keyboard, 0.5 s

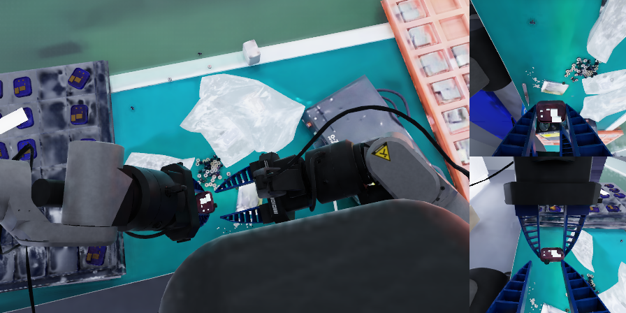R -15 753 97, -89 41 -19, -22 -1 98, 42. L -56 762 98, 41 91 9, -22 0 98, 39. Camera 880, 0 97 23, 100 0 0

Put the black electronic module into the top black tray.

R> a7 f4 s2 x26 L> x39
